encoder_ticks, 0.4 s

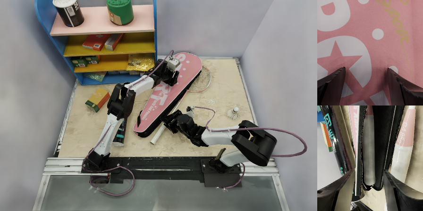R joints 53 81 21 29 14 85, 227 -19 73, 70 51 -50, -27 -47 -84, 41. L joints -33 143 114 -5 12 4, 538 -74 52, 58 -61 -54, -69 -72 7, 60. Camera -166 10 954, 49 0 -87, 1 -100 0
2648,2969,2289,2381,2210,3014,41,1669,3674,3347,1995,2182,2089,60

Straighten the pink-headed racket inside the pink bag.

2649,2992,2294,2392,2233,3022,42,1670,3668,3339,1963,2180,2093,60
